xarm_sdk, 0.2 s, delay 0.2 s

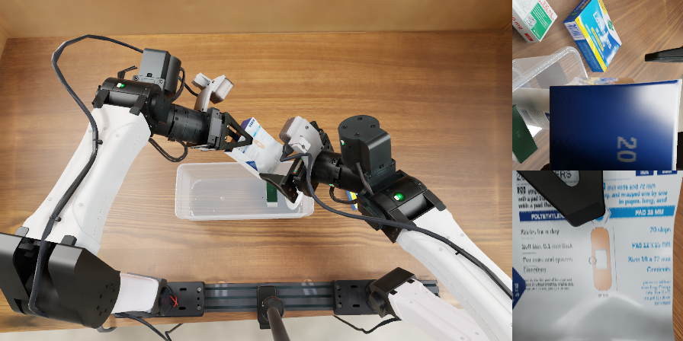R 268 -14 230, 41 75 -51, 86 -50 -4, 95. L 299 56 238, -2 -83 -56, -29 -53 80, 37. Camera 61 30 788, 30 -1 -95, -1 -100 0
right.set_servo_cartesian([267.9, -14.4, 230.3, -176.1, -59.0, 56.5])
right.set_gripper_position(847)
left.set_servo_cartesian([298.8, 55.5, 238.5, 125.0, -13.1, -10.5])
left.set_gripper_position(328)

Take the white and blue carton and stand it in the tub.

right.set_servo_cartesian([293.3, -44.0, 216.1, -174.4, -46.9, 46.5])
right.set_gripper_position(576)
left.set_servo_cartesian([281.6, 69.2, 229.8, 139.1, -14.0, -6.7])
left.set_gripper_position(301)
